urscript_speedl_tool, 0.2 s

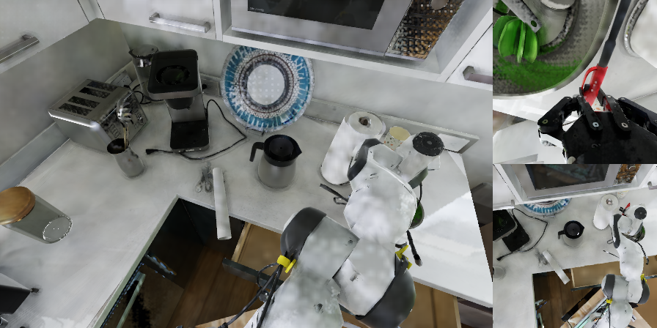R 564 740 503, 29 89 35, -59 -12 79, 33. Camera 815, 0 81 59, 100 0 0

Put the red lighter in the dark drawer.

speedl(in_tool([0.002, 0.001, 0.004, 0.01, 0.02, -0.02]), a=5)
rq_move(253)
